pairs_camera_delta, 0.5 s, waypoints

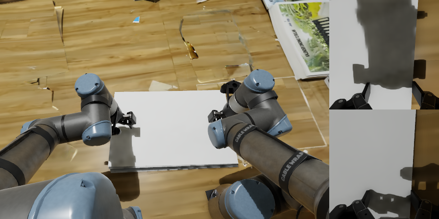R 232 60 900, -13 46 88, 99 2 14, 80. L -174 72 886, 12 45 88, -99 10 8, 80. Camera 852, 1 -46 -89

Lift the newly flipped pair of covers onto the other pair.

R: position x=-1 y=+6 z=-2 rotation rx=+0.2 ry=-0.5 rz=+0.1 grip=-1 | L: position x=+3 y=+7 z=-1 rotation rx=+0.1 ry=+0.3 rz=-0.1
